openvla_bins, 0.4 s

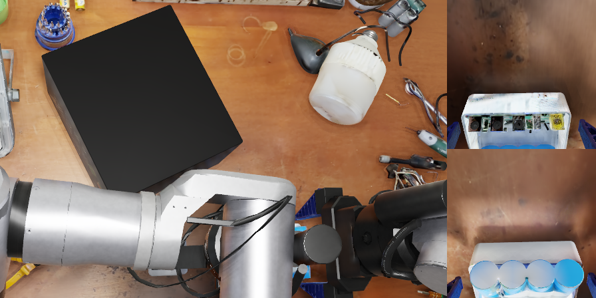R 113 145 846, -41 21 89, 6 98 -21, 91. L 10 145 821, -13 21 97, -6 -98 20, 89. Camera 850, 23 -22 -95

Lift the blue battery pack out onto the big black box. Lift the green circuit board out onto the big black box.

128 128 128 128 127 129 124 128 128 127 128 128 127 123
